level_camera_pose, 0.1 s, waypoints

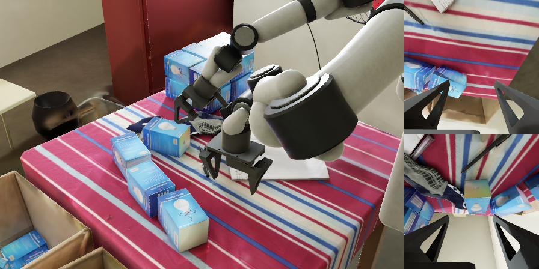R -39 635 1032, -46 85 24, -47 -1 -88, 89. L 67 622 737, 1 100 -2, 83 -2 -56, 89. Camera 755, 0 56 83, 100 0 0
R490659508454585524453499412089 L517656434501600498583498444089

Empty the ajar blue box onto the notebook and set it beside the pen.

R488659508452585523457500410089
